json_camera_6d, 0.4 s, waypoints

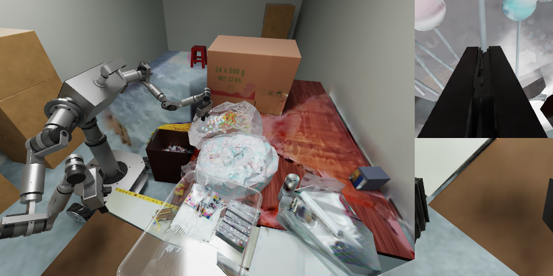R -469 293 827, -5 72 69, 42 64 -65, 72. L -37 -158 1538, -12 60 79, -66 55 -51, 0. Camera 968, 1 -76 -65
{"right": {"position": [-0.469, 0.293, 0.827], "rotation": [0.908, -0.255, 0.331, 0.415, 0.640, -0.646], "gripper": 0.072}, "left": {"position": [-0.037, -0.158, 1.538], "rotation": [0.738, 0.587, -0.334, -0.665, 0.545, -0.511], "gripper": 0.000}}

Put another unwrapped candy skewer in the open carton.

{"right": {"position": [-0.469, 0.293, 0.827], "rotation": [0.909, -0.255, 0.331, 0.415, 0.640, -0.647], "gripper": 0.072}, "left": {"position": [-0.012, -0.203, 1.445], "rotation": [0.756, 0.427, -0.496, -0.653, 0.536, -0.534], "gripper": 0.000}}
